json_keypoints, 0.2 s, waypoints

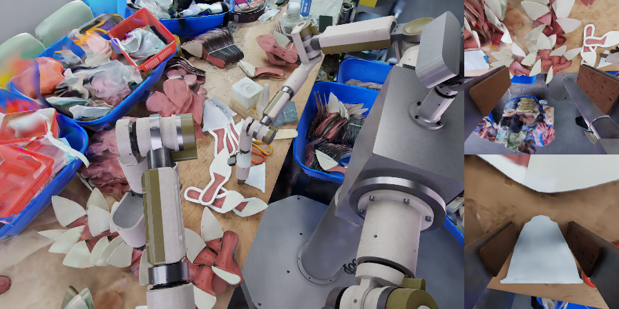R 410 -70 13, 4 1 -100, 34 -94 0, 60. L 416 369 446, 3 1 -100, 0 -100 -1, 84. Camera 175 547 1073, 24 -53 -81, -91 -41 0
{"right": {"points": [404.8, -71.3, 132.7, 396.4, -32.2, 12.6, 423.3, -107.6, 12.9]}, "left": {"points": [412.0, 368.1, 566.3, 415.9, 317.4, 445.9, 416.0, 421.4, 447.0]}}

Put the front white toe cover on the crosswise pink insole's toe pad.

{"right": {"points": [405.0, -71.3, 144.9, 401.4, -45.3, 24.9, 418.9, -94.5, 25.1]}, "left": {"points": [412.0, 368.2, 566.3, 415.9, 317.5, 445.9, 416.0, 421.5, 447.0]}}
